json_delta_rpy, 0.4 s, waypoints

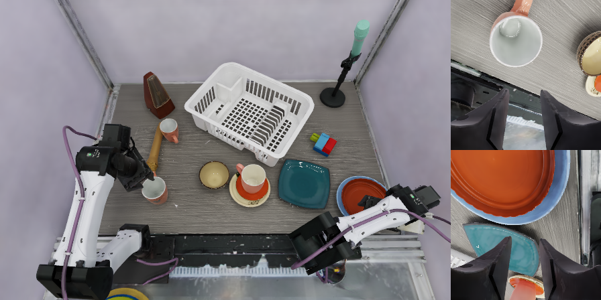R 97 -403 106, 24 -16 -96, -92 28 -28, 33. L 165 274 205, 33 0 -94, 56 -80 20, 36. Camera -168 14 966, 50 2 -87, 0 -100 -2

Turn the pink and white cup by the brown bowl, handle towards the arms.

{"right": {"position": {"x": 30.6, "y": 17.6, "z": 30.5}, "rotation": {"roll": -7.9, "pitch": -2.4, "yaw": 6.5}, "grip": 0.38}, "left": {"position": {"x": -6.7, "y": 27.5, "z": -50.7}, "rotation": {"roll": 4.1, "pitch": 13.2, "yaw": 17.7}, "grip": 0.40}}
